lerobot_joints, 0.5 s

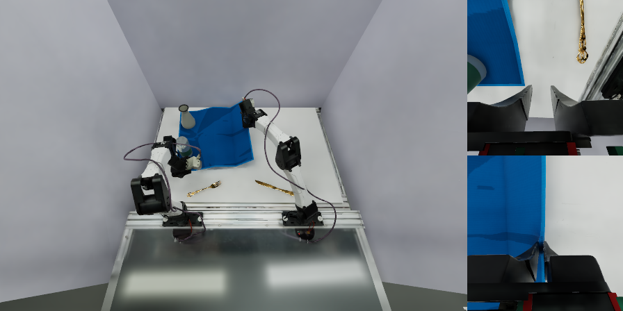R joints 30 141 134 -44 19 17, 542 -42 105, 66 2 -75, 9 -99 5, 9. L joints 7 81 56 -66 16 92, 225 324 86, 2 -28 -96, -99 -11 1, 35. Camera -181 43 972, 50 0 -86, 0 -100 0
{"right_j1.pos": 30.1, "right_j2.pos": 141.3, "right_j3.pos": 134.2, "right_j4.pos": -44.1, "right_j5.pos": 18.9, "right_j6.pos": 17.1, "right_grip.pos": 10, "left_j1.pos": 7.3, "left_j2.pos": 80.9, "left_j3.pos": 56.2, "left_j4.pos": -66.2, "left_j5.pos": 15.7, "left_j6.pos": 91.7, "left_grip.pos": 42}

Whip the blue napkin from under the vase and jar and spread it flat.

{"right_j1.pos": 20.6, "right_j2.pos": 136.6, "right_j3.pos": 129.3, "right_j4.pos": -54.3, "right_j5.pos": 26.2, "right_j6.pos": 10.1, "right_grip.pos": 0, "left_j1.pos": 7.3, "left_j2.pos": 80.9, "left_j3.pos": 56.2, "left_j4.pos": -66.2, "left_j5.pos": 15.7, "left_j6.pos": 91.7, "left_grip.pos": 43}
